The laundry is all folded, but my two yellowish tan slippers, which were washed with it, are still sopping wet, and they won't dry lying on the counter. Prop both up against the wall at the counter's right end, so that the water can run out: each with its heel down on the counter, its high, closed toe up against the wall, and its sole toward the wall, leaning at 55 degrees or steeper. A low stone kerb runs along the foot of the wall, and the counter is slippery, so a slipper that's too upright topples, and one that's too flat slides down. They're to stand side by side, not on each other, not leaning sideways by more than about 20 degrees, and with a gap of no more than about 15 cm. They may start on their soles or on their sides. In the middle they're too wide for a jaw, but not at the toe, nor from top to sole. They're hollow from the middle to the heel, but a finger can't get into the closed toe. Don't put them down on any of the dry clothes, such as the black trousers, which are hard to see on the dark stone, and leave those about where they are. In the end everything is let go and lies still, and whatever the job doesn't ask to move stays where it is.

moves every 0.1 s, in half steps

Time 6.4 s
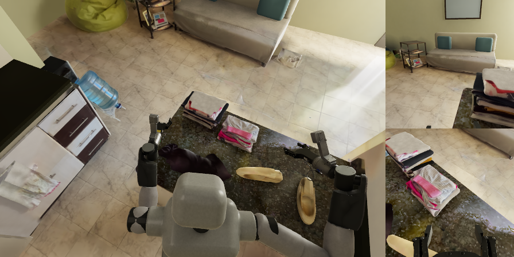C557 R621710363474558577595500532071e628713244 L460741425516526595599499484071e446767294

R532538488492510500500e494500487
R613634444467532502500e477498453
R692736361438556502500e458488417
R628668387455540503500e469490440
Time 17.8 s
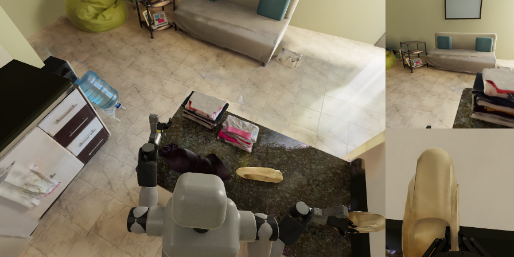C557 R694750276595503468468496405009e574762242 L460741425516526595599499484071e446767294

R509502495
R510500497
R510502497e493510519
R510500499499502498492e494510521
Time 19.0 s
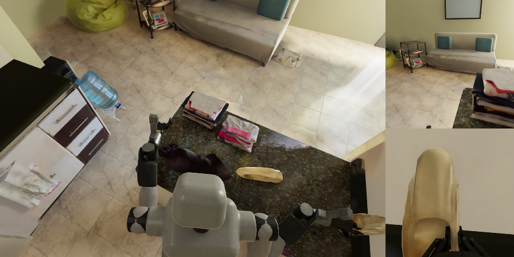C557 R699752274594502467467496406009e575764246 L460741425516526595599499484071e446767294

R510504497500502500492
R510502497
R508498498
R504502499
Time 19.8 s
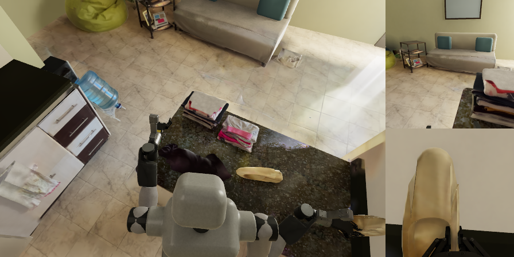C557 R700754273594502466466496406009e575764247 L460741425516526595599499484071e446767294

R501510502
R501508502
R501506502
R501506502
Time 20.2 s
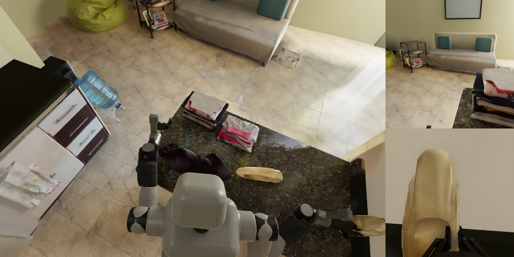C557 R700754273594502465466496406009e575764247 L460741425516526595599499484071e446767294

R501506502
R501506502
R501506502
R501506502
R500500500
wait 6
R500500500499500498514
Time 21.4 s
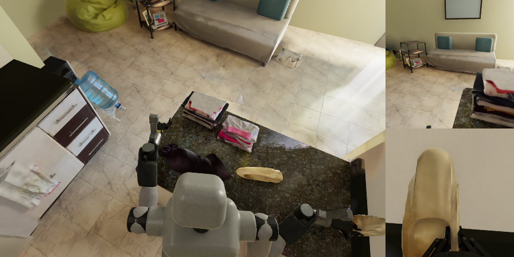C557 R700754273594502466466496406010e575764247 L460741425516526595599499484071e446767294

R500500500499500498514
R500500500500500500511
R499496498
R500494500
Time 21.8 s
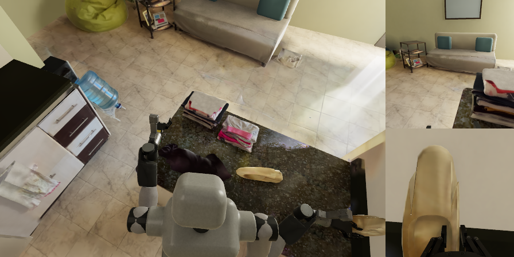C557 R700755273594502466466496406021e575764247 L460741425516526595599499484071e446767294

R500496500
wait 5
R492500502
R483500505
R480502508
R481502508
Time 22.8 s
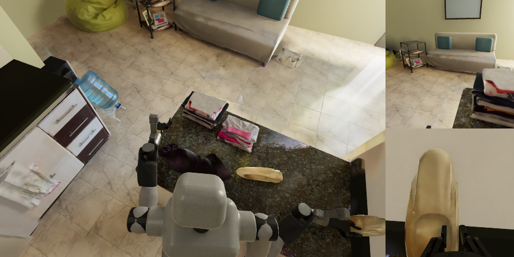C557 R697754274594502466466496406021e573765247 L460741425516526595599499484071e446767294

R483502505
R485504505
R487504504
R487502504
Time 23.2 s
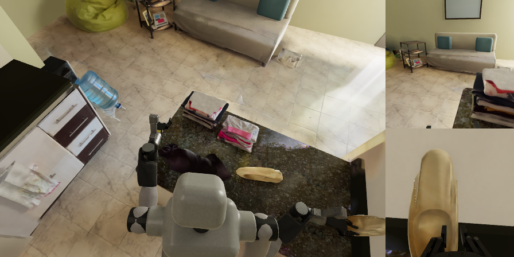C557 R695754275594502466466496406021e572765247 L460741425516526595599499484071e446767294

R489502504
R489504504
R490504503
R490502503
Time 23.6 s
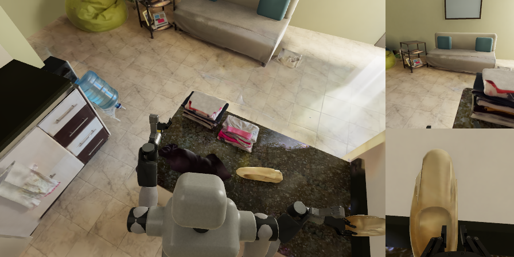C557 R693754276594502466466496406021e570765247 L460741425516526595599499484071e446767294

R490502503
R489502504
R490502503
R490502503
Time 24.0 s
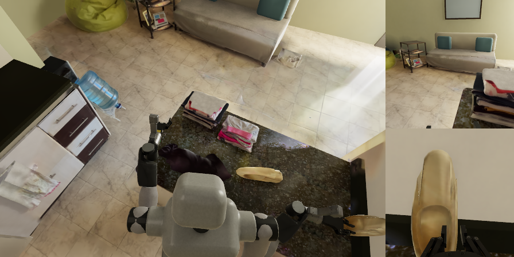C557 R691754277594502466466497406021e569765247 L460741425516526595599499484071e446767294

R490504503
R489504504
R490502503
R494502502
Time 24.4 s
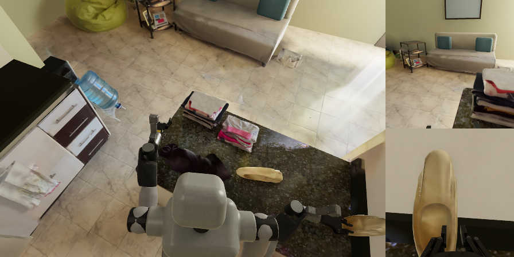C557 R689754278594502466466496406021e568765247 L460741425516526595599499484071e446767294

hold
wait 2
R500490500494498495500e501496491
R503460503485490484500e503488470
R505424517472478469500e509472441
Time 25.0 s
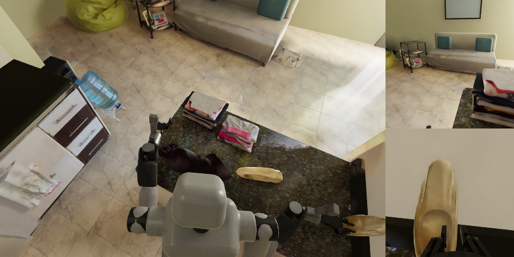C557 R689748278595491471470492405022e569763242 L460741425516526595599499484071e446767294

R497396539457464457500e514454416
R476390572445450450500e517436399
R447408606435438451500e519416392
R414446635424428457500e521400393
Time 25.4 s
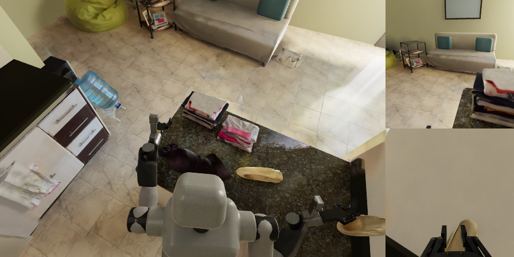C557 R682727297587455520499459409022e572750224 L460741425516526595599499484071e446767294

R384498645417422461500e520390404
R360550631417422469500e521384418
R352590598423428480500e520388435
R358604563431436488500e517398453
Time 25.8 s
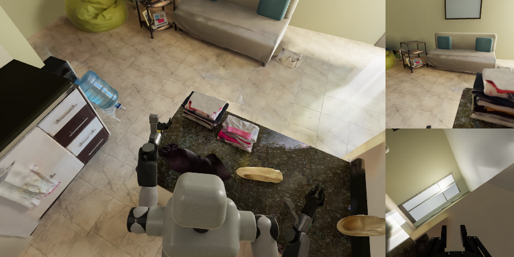C557 R656734321553465577524419447022e575731209 L460741425516526595599499484071e446767294

R387596529445452492500e513420469
R431564507465472496500e509450482
R473528500485488500500e504478492
R494506500
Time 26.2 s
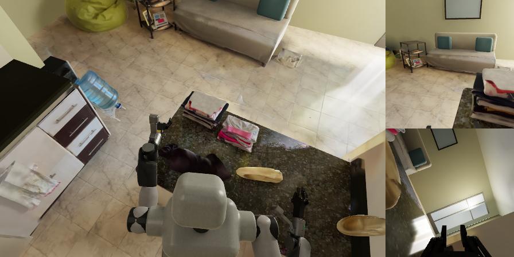C557 R640748324532487594530407477022e577720205 L460741425516526595599499484071e446767294

hold
hold
hold
R477504520497488497500e514502504
R419516556490456486500e550502512
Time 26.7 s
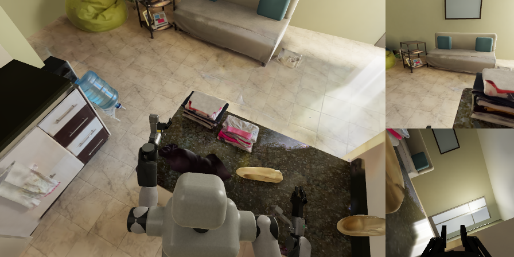C557 R635749327523488597529406482022e580719206 L460741425516526595599499484071e446767294

R358534582480424477500e587500525
R333554570473410473500e606498538
R349562538473416475500e597496543
R405548512482444483500e567498534
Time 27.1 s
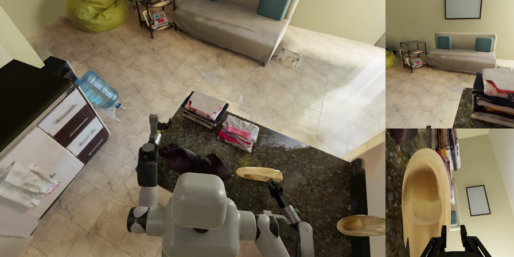C557 R605759338466506594514402512022e596719212 L460741425516526595599499484071e446767294

R466520504493476492500e531500518
R494506502
hold
hold
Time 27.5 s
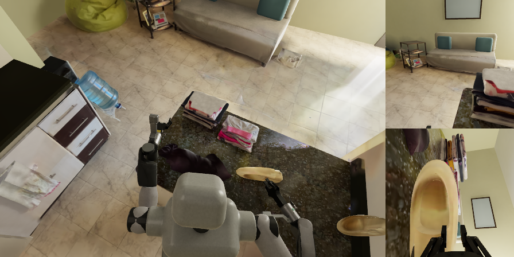C557 R602761338460509591511402515022e600719214 L460741425516526595599499484071e446767294

hold
R501500504500502500519
R498500507500502500519
R495500510500500500512
